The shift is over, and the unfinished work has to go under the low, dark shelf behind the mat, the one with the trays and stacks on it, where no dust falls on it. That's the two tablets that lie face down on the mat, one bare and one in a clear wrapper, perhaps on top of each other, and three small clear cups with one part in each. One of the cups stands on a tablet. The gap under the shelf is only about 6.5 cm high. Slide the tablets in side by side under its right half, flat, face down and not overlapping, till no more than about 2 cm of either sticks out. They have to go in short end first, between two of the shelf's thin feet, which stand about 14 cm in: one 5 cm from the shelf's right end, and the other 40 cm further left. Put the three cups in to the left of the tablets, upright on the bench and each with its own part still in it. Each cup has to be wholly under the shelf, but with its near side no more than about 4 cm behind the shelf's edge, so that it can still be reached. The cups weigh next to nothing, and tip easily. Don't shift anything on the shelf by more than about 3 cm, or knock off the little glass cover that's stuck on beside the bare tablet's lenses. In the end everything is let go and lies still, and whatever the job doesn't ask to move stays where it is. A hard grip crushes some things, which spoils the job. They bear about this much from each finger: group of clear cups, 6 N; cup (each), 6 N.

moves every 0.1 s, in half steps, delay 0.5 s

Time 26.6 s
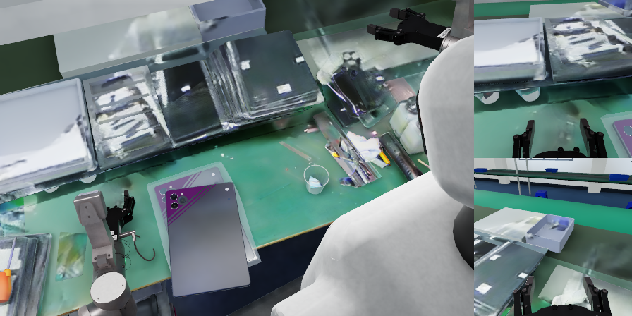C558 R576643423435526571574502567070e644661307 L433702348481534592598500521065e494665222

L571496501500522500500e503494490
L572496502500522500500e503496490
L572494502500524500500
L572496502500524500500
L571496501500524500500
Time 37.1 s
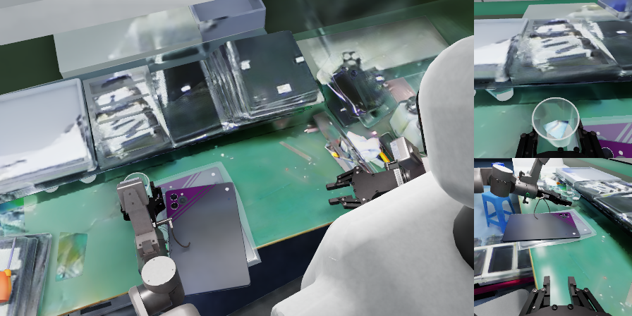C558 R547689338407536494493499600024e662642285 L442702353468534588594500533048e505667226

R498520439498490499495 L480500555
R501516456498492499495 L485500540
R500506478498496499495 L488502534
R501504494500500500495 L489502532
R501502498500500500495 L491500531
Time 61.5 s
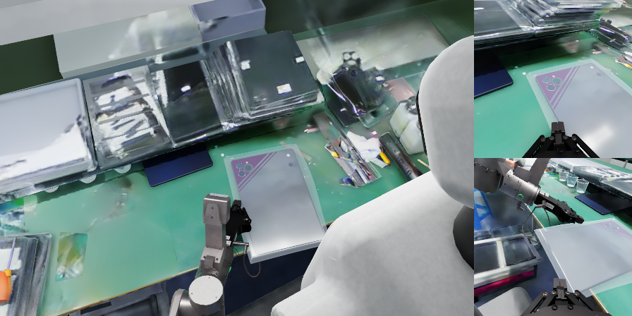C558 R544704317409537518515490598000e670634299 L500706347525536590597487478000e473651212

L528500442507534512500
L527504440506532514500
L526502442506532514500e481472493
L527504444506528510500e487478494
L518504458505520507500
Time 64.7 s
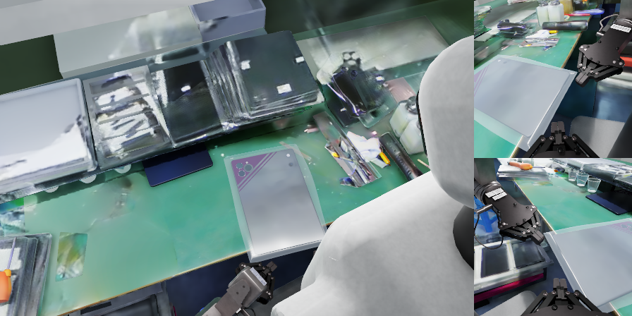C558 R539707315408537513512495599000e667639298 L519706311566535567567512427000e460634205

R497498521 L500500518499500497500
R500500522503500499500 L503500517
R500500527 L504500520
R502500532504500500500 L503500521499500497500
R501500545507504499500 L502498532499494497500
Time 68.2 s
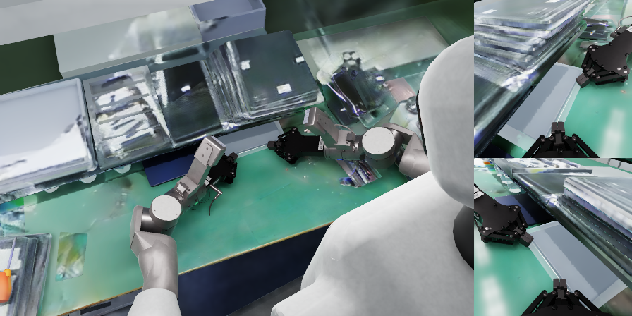C558 R518709388411537526523488597000e638662322 L499709381558534574576512436000e469663253

R494496517 L499498515
R497496512 L501498512
R498498508 L501498507
R500500504 L503498504
L504498502e509504500
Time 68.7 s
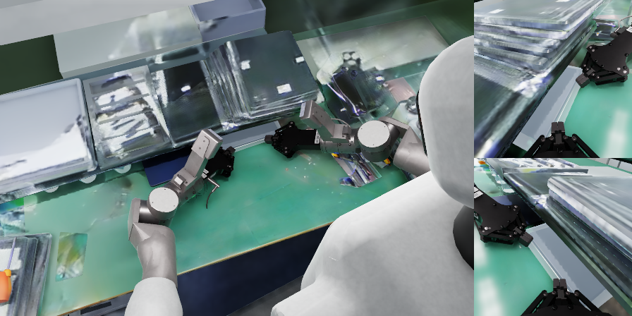C558 R517709392411537526523488596000e635662324 L498709385558534574576512436000e469663257

L504500502
L504500502
L504500502
L504498502
hold
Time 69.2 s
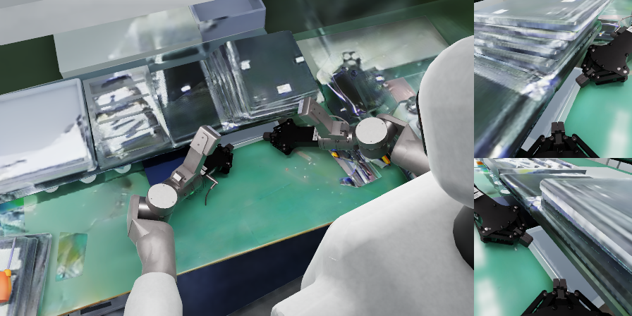C558 R516709393411537526523488596000e634663325 L497709386558534574575512435000e469663258

hold
hold
hold
hold
R507494481 L508492479
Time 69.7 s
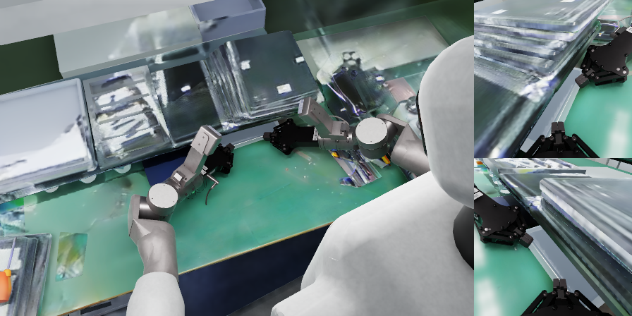C558 R516709393411537526523488596000e635662324 L498709386558534574575512435000e470664257

R514488462 L513486460
R520482441 L506484438
R523478434 L498480430
R524474432496506500514 L479482434498498499500
R526472433493510501512 L463486440
R525470430489518504538 L444494451500498500500
R527470435488526506529 L438498459499496502500
R525472430485530508540 L432502467
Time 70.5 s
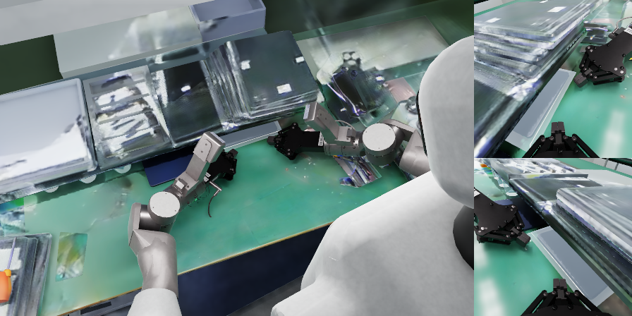C558 R519705385411536527524487596000e641661319 L499704377558534574575512435000e469663249

R524472432483532507534 L431502469
R514484453488518503524 L453504482
R501494476495504502509 L458508482e500498491
R499500493 L460508481501498498500e502498492
R498500495 L453510482
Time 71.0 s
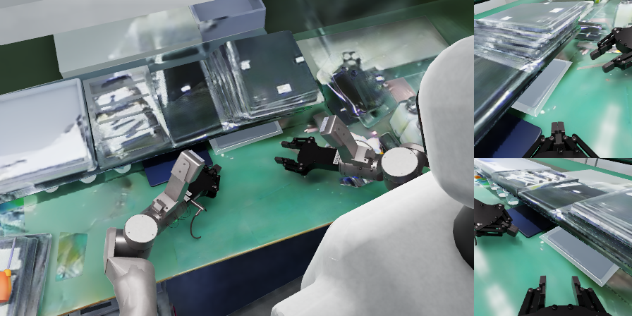C558 R526697372417536543544494590046e649658306 L487702366557534575577512437000e464659238

R498502495 L473508487
R498502495 L476510490
R498500495 L478510490
L476510490
L479508492
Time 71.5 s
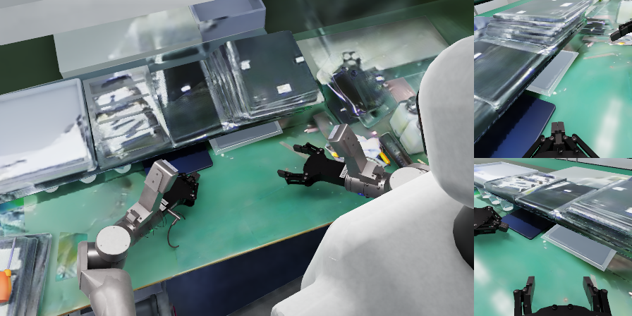C558 R528695367420536548551499586070e650656296 L476702362556533576577512438000e462657236

L483508494
L485506495
L485506495
L483506494
L487506496
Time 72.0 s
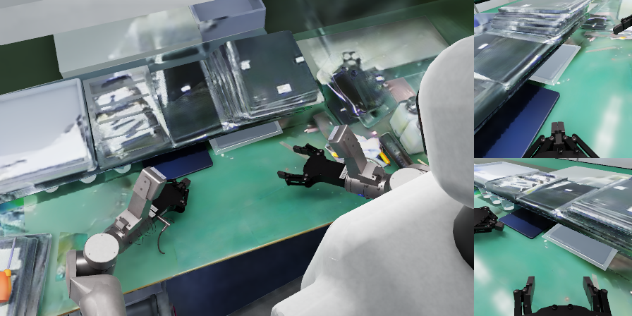C558 R528695366420537548551500586070e650656296 L472705359556534576577512438000e461656236

L490502497
L496500500
L496500500
hold
hold
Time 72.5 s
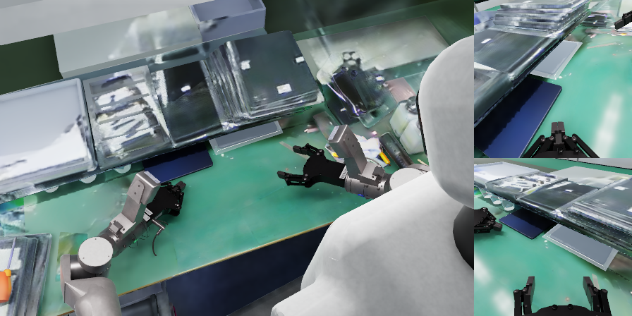C558 R528695366420536548551500586070e650656296 L469706358556534576577512438000e461656236

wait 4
L498508504498508499500
L496516509496516498500
L490514520495514496500
L490508524495512496500
L493502523499506497500
L493500523
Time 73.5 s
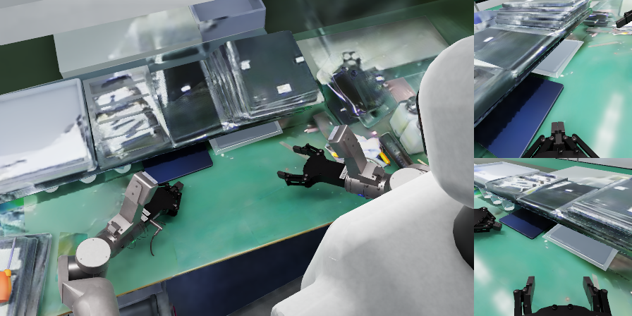C558 R528695366420536548551500586070e650656296 L468707358558534574576511436000e460656238

L498500519
L498500517e489492519
L497500521e488490525
L490502522
L490496522
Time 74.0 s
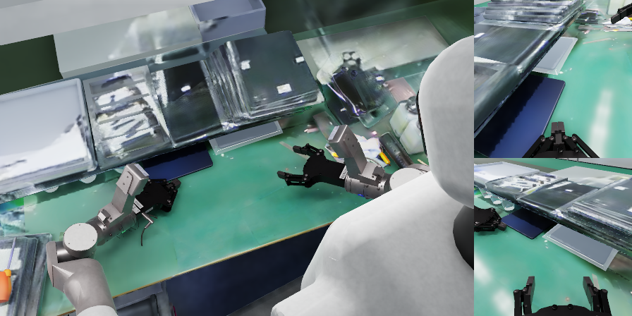C558 R528695366420536548551500586070e650656296 L466709362565534568570508429000e458656249

L495496520
L496498518
L496498518
L496498518
L496498518e490490520
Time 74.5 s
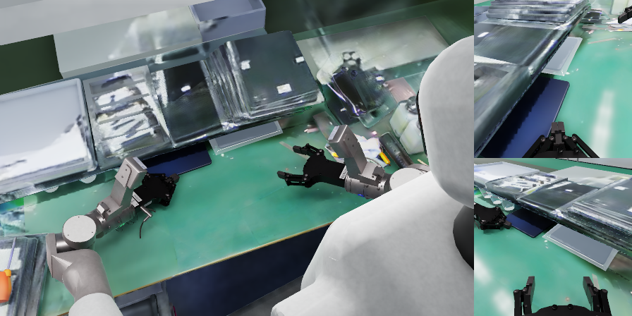C558 R528695366420536548551500586070e650656296 L465709366565535568570507429000e457655254

L496496518e489488519
L495498511
L497498507
L497498505
L497498505
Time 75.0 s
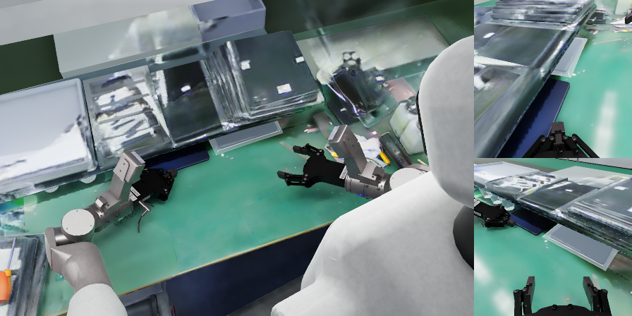C558 R528695366420536548551500586070e650656296 L464709370565534568570507429000e457655257

L498498504
L498498504
L498498504
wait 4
L506494483495492496500
L513490464492484489500
L523486440491478491500
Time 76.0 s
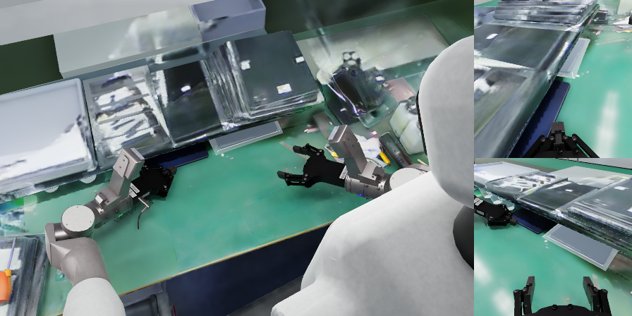C558 R528695366420536548551500586070e650656296 L463709371565534568570508429000e455654255

L527486431492476494500
L531478426496474498514
L530478428498472499511
L526490450496486498508
L522490451496486498527
L510476447497474501527
L521474430496470500540
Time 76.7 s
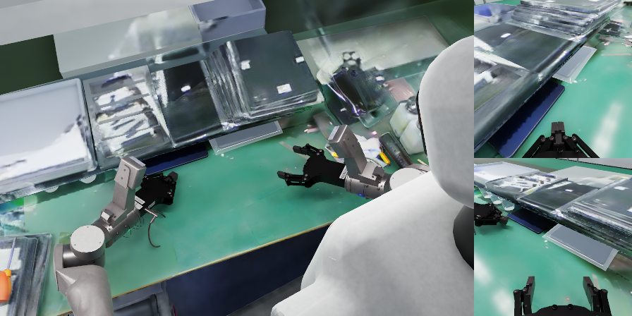C558 R528695366420536548551500586070e650656296 L465703361549533580585501448002e456651236

L525474430496468498536e536456411
L523488453496484498525e528478447
L518500477499498497509
L505502494
L506506496
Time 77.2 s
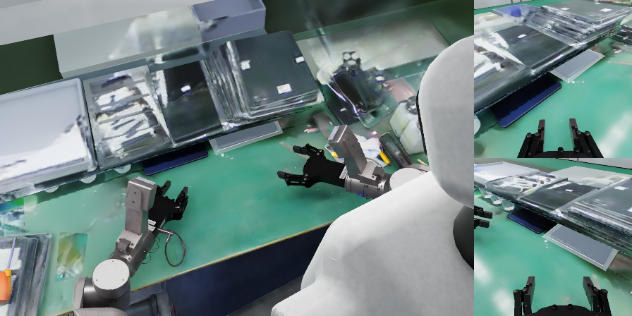C558 R528695366420536548551500586070e650656296 L467696350529533590595501469044e459644217

L506506496
L506504496
L506504496
L504504497
hold
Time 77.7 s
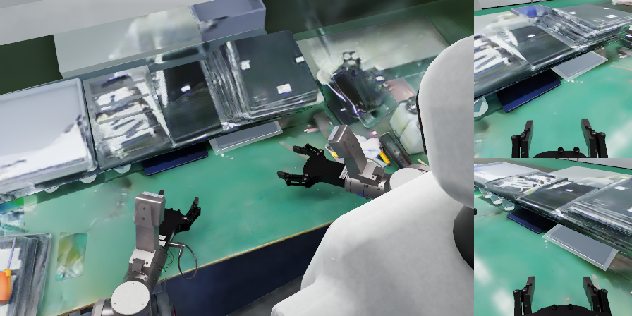C558 R528695366420536548551500586070e650656296 L469694344522533592597500477069e462640208

hold
hold
hold
hold
hold
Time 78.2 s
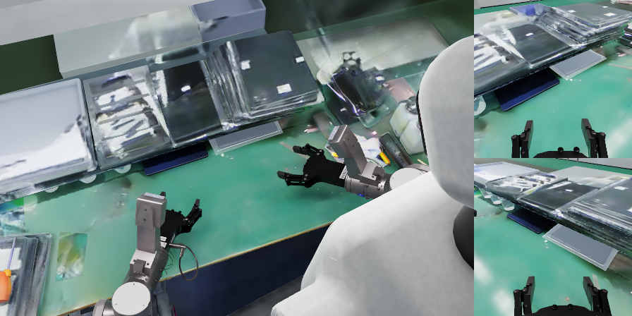C558 R528695366420536548551500586070e650656296 L470695344522534591597500476069e463640208

hold
hold
hold
hold
hold
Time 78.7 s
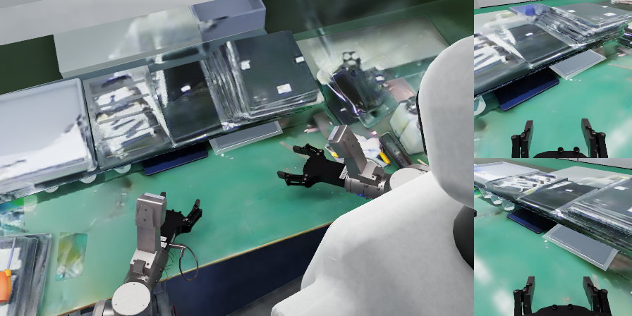C558 R528695366420536548551500586070e650656296 L470695344522534591597500476069e463640208

hold
hold
hold
hold
hold
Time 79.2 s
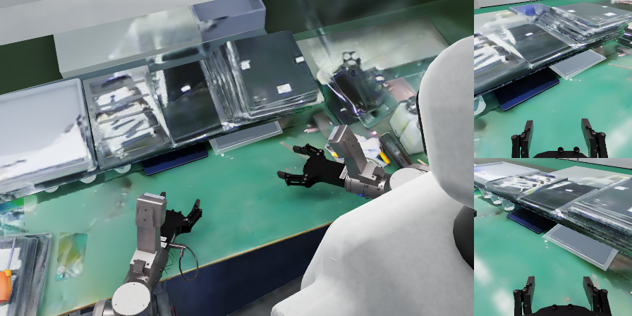C558 R528695366420536548551500586070e650656296 L470695344522534591597500476069e463640208

done
